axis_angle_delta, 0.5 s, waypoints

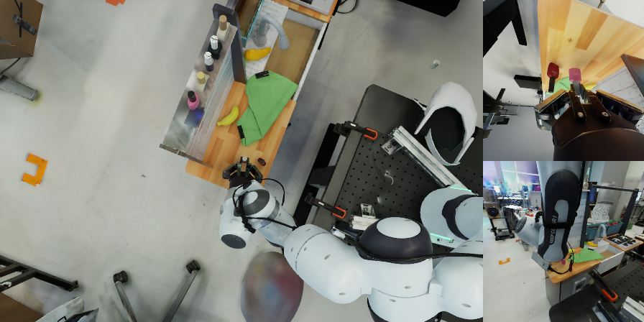R 599 105 82, 20 -64 -74, 95 31 -2, 15. Camera 584 162 1259, 2 -5 -100, -91 -42 0

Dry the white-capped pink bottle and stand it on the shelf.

position: 0.9 0.3 -0.6; rotation: -0.37 -0.93 -0.02 1.1; gripper: 0.0
